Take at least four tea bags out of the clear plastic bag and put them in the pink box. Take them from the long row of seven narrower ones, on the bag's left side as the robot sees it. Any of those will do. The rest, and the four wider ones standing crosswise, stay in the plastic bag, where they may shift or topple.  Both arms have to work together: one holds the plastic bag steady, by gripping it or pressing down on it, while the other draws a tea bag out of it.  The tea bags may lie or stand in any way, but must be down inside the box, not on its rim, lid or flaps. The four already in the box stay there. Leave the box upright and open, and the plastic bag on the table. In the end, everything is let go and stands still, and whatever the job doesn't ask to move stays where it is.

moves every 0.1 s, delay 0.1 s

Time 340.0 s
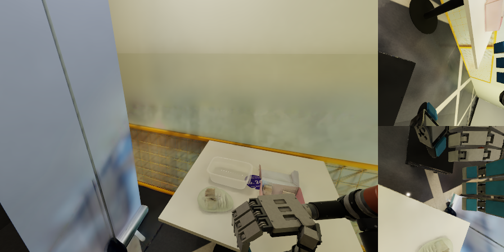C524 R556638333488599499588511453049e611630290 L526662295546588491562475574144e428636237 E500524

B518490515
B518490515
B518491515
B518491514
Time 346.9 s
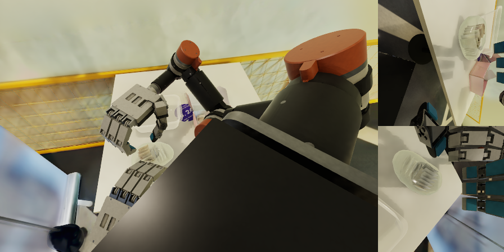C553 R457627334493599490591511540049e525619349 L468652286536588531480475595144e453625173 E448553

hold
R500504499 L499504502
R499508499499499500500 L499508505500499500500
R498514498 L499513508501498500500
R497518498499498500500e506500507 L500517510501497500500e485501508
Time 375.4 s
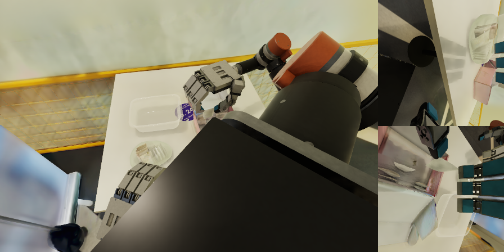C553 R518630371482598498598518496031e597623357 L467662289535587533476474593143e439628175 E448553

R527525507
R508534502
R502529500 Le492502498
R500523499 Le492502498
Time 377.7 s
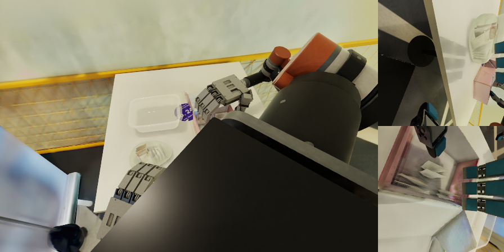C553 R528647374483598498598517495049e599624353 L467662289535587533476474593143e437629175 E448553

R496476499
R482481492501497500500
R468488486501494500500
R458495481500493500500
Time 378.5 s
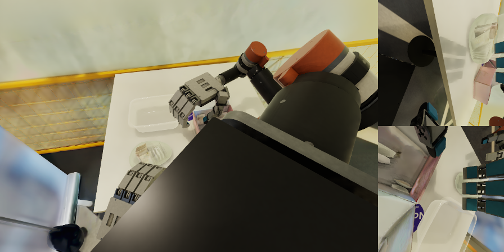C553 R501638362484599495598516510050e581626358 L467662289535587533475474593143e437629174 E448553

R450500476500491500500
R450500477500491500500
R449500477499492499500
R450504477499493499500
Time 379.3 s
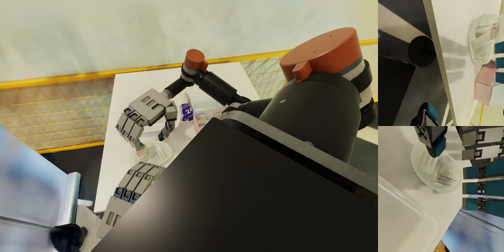C553 R458643344487599491594515530050e542622361 L467663290535588532476475594143e436628176 E448553

R476508488 L497509503
R483506492500499499500 L499509499
R488504494 L499508496
R494501497 L499507495
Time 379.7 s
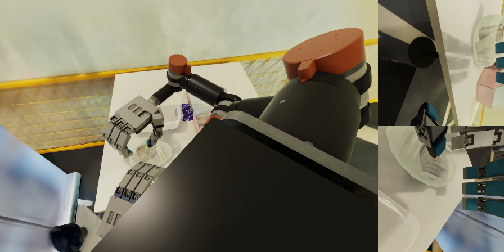C553 R449646340488599490593515533050e533618360 L466666291534588533477474594144e434627180 E448553

L499507495
L500508495
L500507495
L499504497
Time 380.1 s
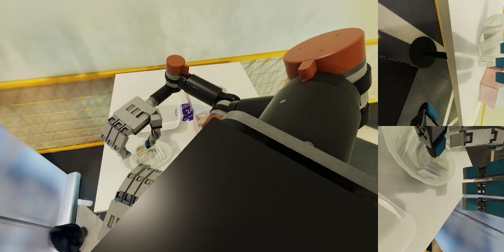C553 R448646339488599490593515533050e532617360 L465669289534588533477474594145e434627180 E448553

L499502499
hold
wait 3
R498504498503498501500
R495508497506497502500
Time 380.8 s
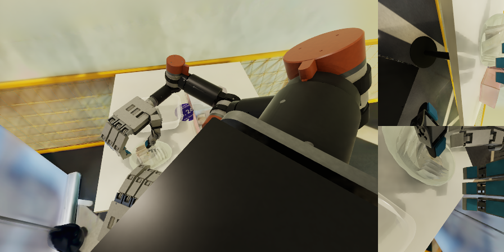C553 R448646339488599490593515533050e532617360 L465670288535588533477474594145e433627180 E448553

R494509497507497503500
R494510496507497503500
R497508497504498501500
R500506499
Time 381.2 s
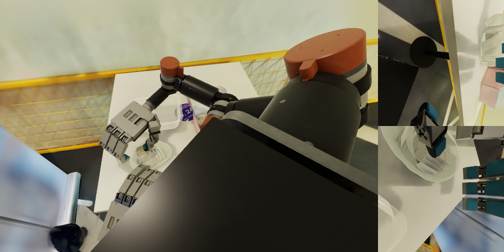C553 R445651338484599500591515539050e529616359 L465670288534588533477474594145e433627180 E448553

R500503500
hold
R499500498
R498500496
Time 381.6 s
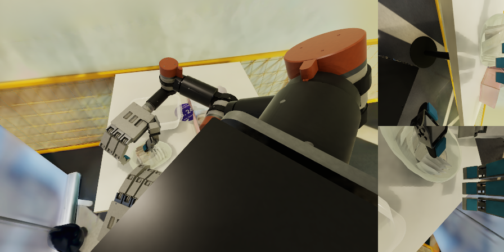C553 R445652338484599501591514539050e529616358 L465670288534588533477474594145e433627180 E448553

R498500495
R498500495
R498501496
R498501496
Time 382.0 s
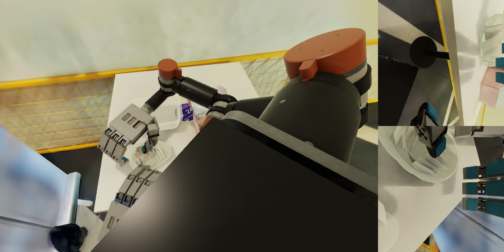C553 R444652336484599501591514539050e528616357 L465670288534588533477474594145e433627180 E448553

R499500497
Re503499504
Re503498504
R501501501
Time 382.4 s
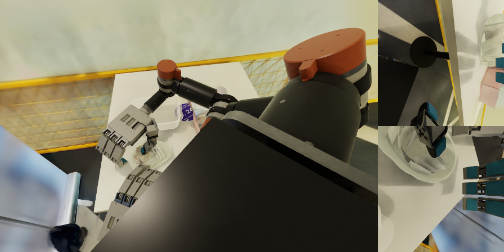C553 R443652335484599501591515539050e528616358 L465670288534588533477474594145e433627180 E448553

hold
hold
hold
hold
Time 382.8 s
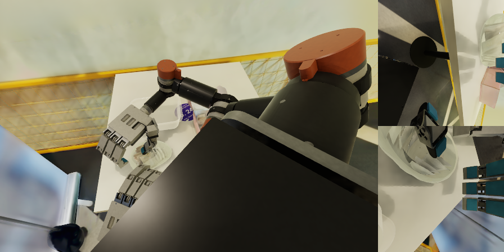C553 R443652335484599501591514539050e529616358 L465670288534588533477474594145e433627180 E448553

hold
R500500498
R499500496
R498500495
R498500495
R498500495
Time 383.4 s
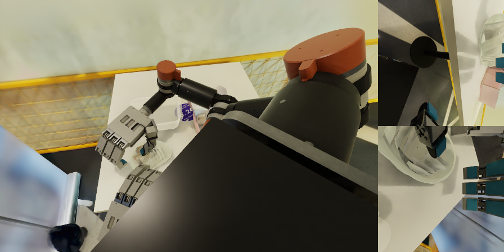C553 R443652333484599501591514539050e529616357 L465670288534588533477474594145e433627180 E448553

R498500495
R499500497
hold
R500498499
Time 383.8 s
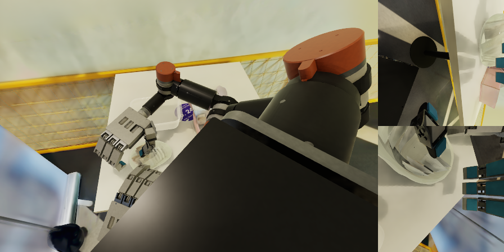C553 R442652332484599501591514539050e528617356 L465670288534588533477474594145e433627180 E448553

R500497499
R501496501
R501495501
R501497500
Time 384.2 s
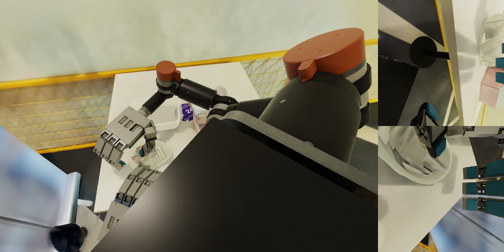C553 R442651332484599501591514539050e529617356 L465670288534588533477474594145e433627180 E448553

Re503498505
Re502498505
hold
hold
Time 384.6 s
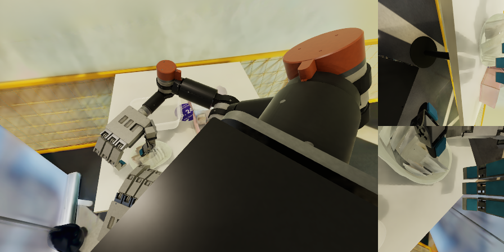C553 R443650332484599501591514539050e530617358 L465670288534588533477474594145e433627180 E448553

hold
hold
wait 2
R496500500
R493500499
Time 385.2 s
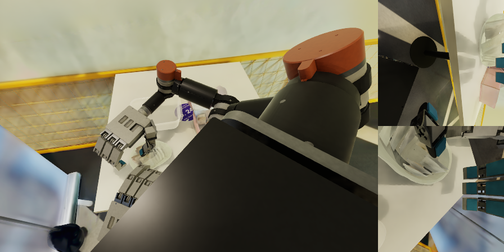C553 R442650332484599501591514539050e529616357 L465670288534588533477474594145e433627180 E448553

R489500496499501500500
R486501495
R488500496499500499500
R489499497
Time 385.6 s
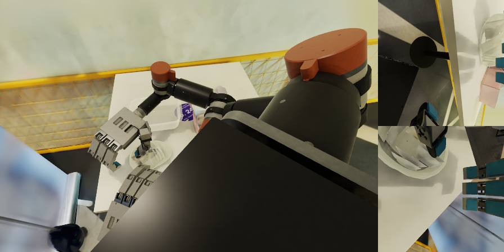C553 R438651331484599500591514538050e525614357 L465670288534588533477474594145e433627180 E448553

R494502498
R499504499
R500502500
hold
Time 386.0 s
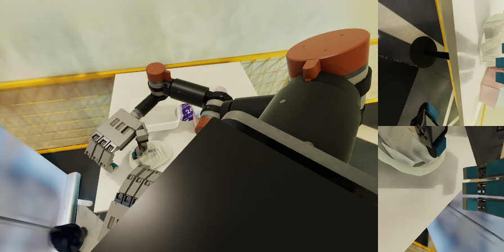C553 R435652330485599499591514538050e522612357 L465670288534588533477474594145e433627180 E448553

R502500499
R504500498
R504500498
R504500499
